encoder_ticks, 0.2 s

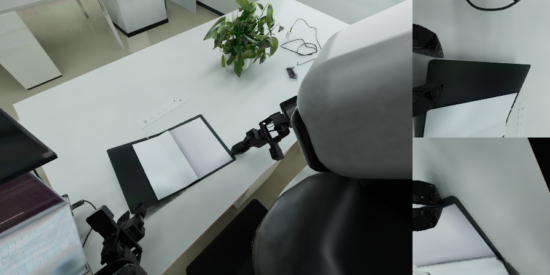R joints 0 -56 30 -96 59 -31 18, 354 -200 13, 36 57 -74, 39 63 67, 0. L joints 17 21 12 -123 32 60 -6, 416 266 70, 66 -26 -70, -17 -97 20, 40. Camera 115 178 798, 41 -37 -83, -67 -75 0
2051,1415,2386,959,2716,1690,2255,0,2240,2287,2179,647,2412,2736,1981,40

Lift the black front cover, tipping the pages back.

2052,1416,2388,959,2718,1693,2259,0,2227,2270,2210,593,2459,2805,1983,38
